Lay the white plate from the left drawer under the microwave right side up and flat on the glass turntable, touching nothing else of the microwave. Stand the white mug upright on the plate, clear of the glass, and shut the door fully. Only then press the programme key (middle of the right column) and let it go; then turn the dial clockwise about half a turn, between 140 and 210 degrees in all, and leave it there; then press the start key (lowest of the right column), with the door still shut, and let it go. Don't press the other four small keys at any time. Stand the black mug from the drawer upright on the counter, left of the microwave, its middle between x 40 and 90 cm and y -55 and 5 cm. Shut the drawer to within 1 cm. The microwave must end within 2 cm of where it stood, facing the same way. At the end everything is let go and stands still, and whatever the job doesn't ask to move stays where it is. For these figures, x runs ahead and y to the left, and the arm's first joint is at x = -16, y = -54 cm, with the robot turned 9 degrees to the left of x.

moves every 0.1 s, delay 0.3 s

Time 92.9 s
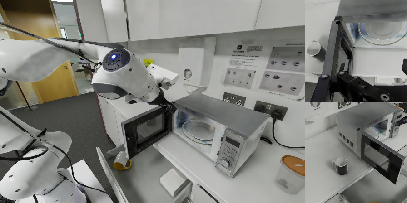C525 R512569378541569560571517431088e366519334

R476497512491473489500
R476497513491473489500
R476497513491473489500
R476497513492473489500
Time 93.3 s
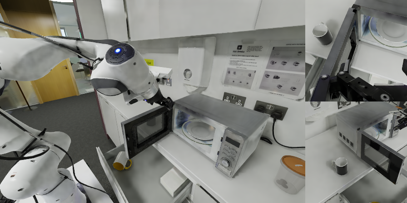C525 R507570381532573561587503450088e366519332

R476497513492473489500
R476497512493472489500
R476497512494472489500
R476497512494471489500
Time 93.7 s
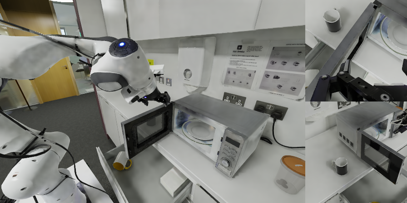C525 R501570384524577560596491473088e366519330

R476497512494471489500
R476497512494471489500
R476497512494471489500
R476497512494471490500
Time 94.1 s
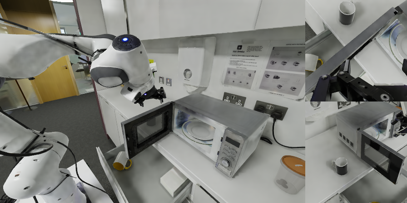C525 R495570388515580558598480503088e367519328

R476497512494471490500
R477497512495471490500
R477497512495471490500
R477498512495471490500
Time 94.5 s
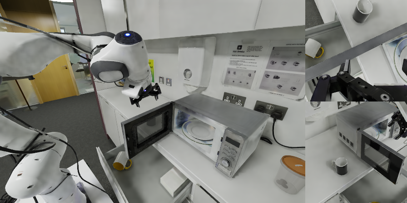C525 R490570391509584554592473527088e367519327

R477498513495471490500
R477498513495470490500
R477498513495470491500
R477498513495470491500
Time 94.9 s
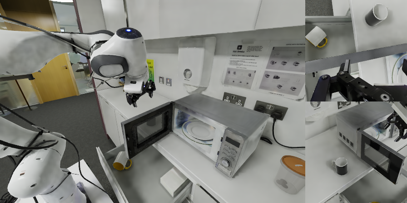C525 R485570394503587549580468551088e368519325

R478498513496470492500
R478499513496469492500
R478499514496469492500
R479499514495469492500
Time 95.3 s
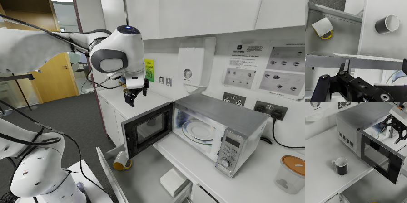C525 R479569397498590543560467572088e368519323

R479499515495469492500
R479500515495469492500
R479500515495469492500
R479500514495469493500
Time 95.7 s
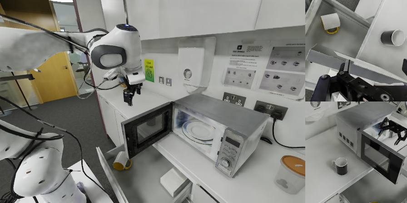C525 R473569400494593537536468587088e369519322

R479499514495469493500
R479499514495469493500
R479499514496469493500
R479500514495468494500
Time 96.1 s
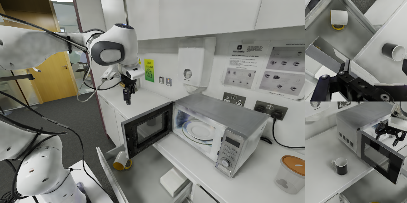C525 R467569403492595529509472596088e371519321

R478500514495468495500
R478499514495468495500
R478499515495468495500
R479499515495468495500
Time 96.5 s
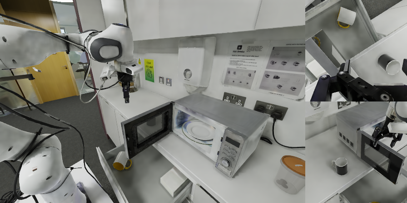C525 R462569407492597521481478596088e372519320

R478499515495468496500
R478499514495468496500
R479499514494468496500
R479500514494468496500
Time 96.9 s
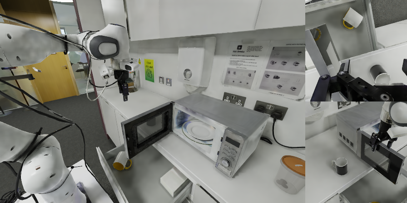C525 R456569410492599512455485588088e374518320

R478501514494468496500
R479515512495469496500
R481528509496471497500
R485530505497477498500
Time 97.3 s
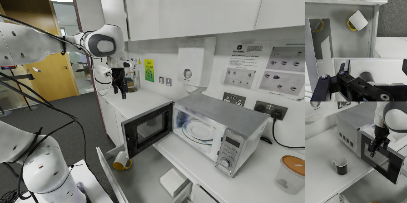C525 R449570414495600503430495571088e376518321

R489539502499482499500
R492545500502486499500
R493551499503487499500
R494542498503489499500
